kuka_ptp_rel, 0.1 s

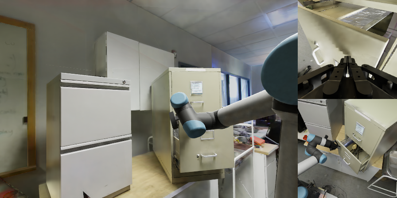R joints -197 -97 117 -155 -127 -81, 502 -169 386, 36 -74 -57, 58 -30 76, 1. Camera -27 518 539, 80 -59 3, -59 -80 -2

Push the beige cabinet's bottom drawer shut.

PTP_REL {A1 -0.13, A2 0.61, A3 -0.59, A4 -0.10, A5 0.10, A6 -0.11}
GRIP(0.4)
